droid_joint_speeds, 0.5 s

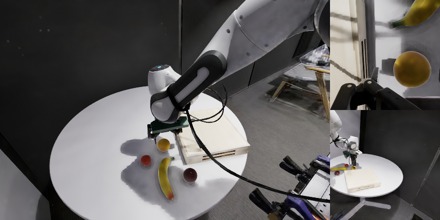R joints 24 52 -4 -88 4 138 44, 651 237 53, -2 -2 -100, 43 90 -2, 87. Camera 220 526 585, 68 -46 -57, -59 -81 -4

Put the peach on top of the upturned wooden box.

[0.00, 0.06, 0.00, 0.04, 0.00, 0.03, 0.00, 0.01]
